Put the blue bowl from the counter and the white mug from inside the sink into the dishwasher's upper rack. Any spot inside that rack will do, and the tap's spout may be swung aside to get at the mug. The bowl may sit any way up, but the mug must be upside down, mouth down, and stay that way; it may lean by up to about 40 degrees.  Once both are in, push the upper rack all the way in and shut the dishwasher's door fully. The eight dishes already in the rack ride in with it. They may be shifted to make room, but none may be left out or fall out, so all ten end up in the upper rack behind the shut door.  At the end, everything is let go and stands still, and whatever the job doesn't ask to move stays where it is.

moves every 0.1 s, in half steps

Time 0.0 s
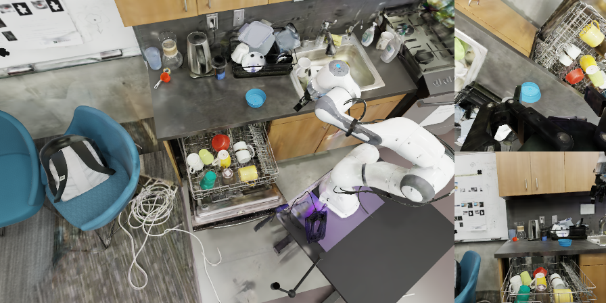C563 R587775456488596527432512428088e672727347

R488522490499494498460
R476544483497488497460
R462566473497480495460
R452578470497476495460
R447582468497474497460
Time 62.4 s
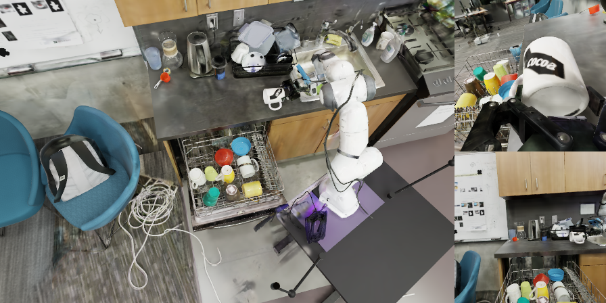C563 R573837516409531473478520595085e624738444

hold
hold
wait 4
R485494487507494498490
R468490474512488493490
R448484456522480489490
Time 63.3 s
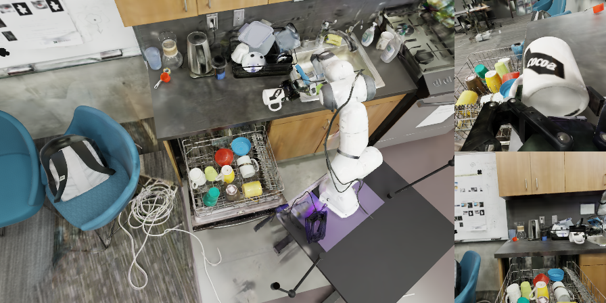C563 R571837514411534470475518595085e623737442

R435478444529476485490
R428474438532474484490
R427472434533476484490
R431472435533476486490
R433474434535476487490
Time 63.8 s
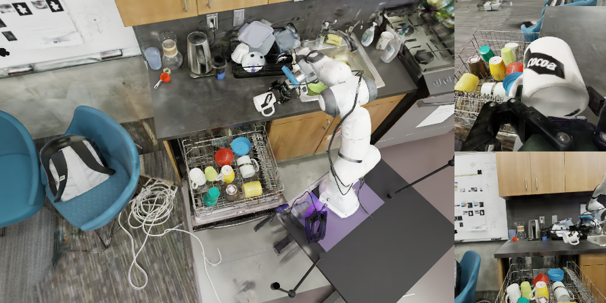C563 R557833503421549464461504592085e619729431

R435476436535474487490
R435478436535474485490
R432480439535474485490
R429480441535472485490
R427482442535472485490
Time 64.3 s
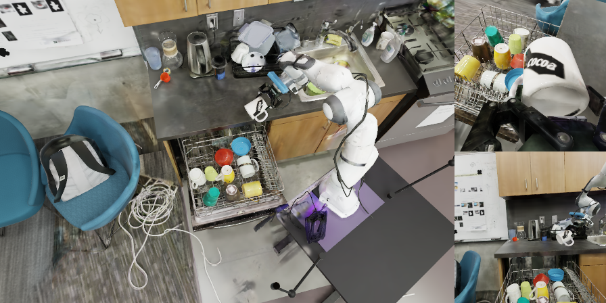C563 R544830491434565463445491583085e618722420

R428486446537470486490
R425488450538470484490
R424490452538472484490
R421492455538472484490
R421494457538472482490
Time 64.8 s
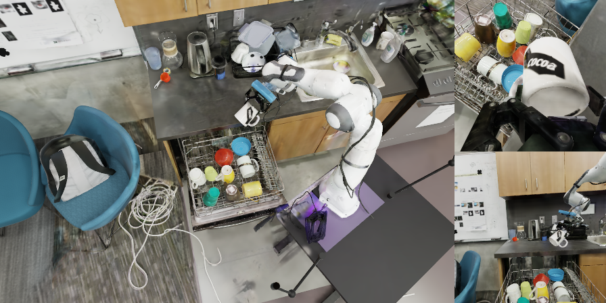C563 R530828481449580468427480566085e617719411

R420496459538472482490
R417498462538472482490
R415496464538470482490
R412496467538470482490
R409494470538470482490
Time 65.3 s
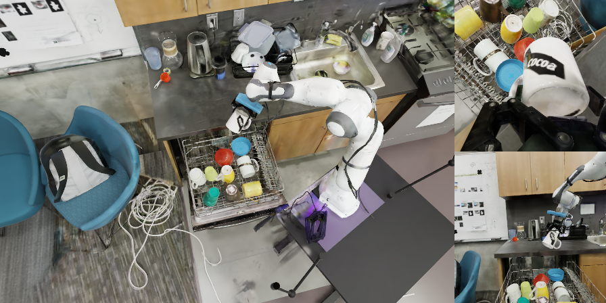C563 R516828471466592480413477543085e614719406

R404496473538472484490
R401498474538472484490
R399504476538472482490
R396508477538470482490
R392510478540470482490
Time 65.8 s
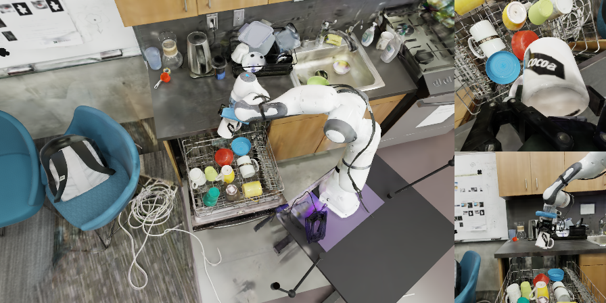C563 R504827462478598496404480521085e609720402

R389510479540470482490
R389510479540470482490
R389522481536472483490
R393532482534474483490
R401550491530478483490
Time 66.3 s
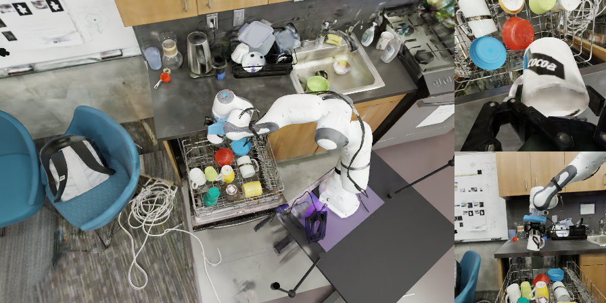C563 R486828454488598517401488496085e598725399

R408564495528480483490
R414576503523484486490
R419584506520486487490
R424588510518490488490
R426590512517490490490
